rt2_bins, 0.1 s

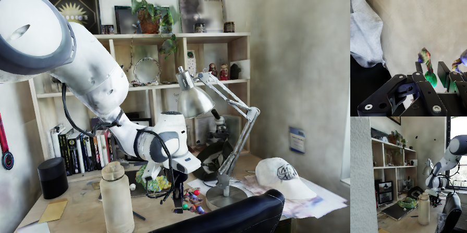R 636 -95 70, 5 0 -100, 93 37 5, 29. Camera 63 -385 523, 88 44 -19, 43 -90 -6

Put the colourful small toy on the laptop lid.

0 129 135 139 129 127 128 255
